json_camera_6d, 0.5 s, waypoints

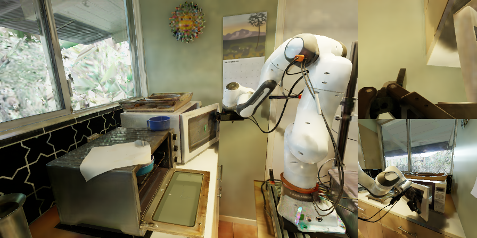R 332 25 1228, 10 61 79, -99 2 11, 89. Camera 498, -5 -97 -24
{"arm": {"position": [0.332, 0.025, 1.228], "rotation": [-0.053, 0.795, -0.605, -0.993, 0.019, 0.113], "gripper": 0.089}}

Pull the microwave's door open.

{"arm": {"position": [0.393, 0.041, 1.145], "rotation": [-0.228, 0.785, -0.576, -0.944, -0.033, 0.329], "gripper": 0.089}}
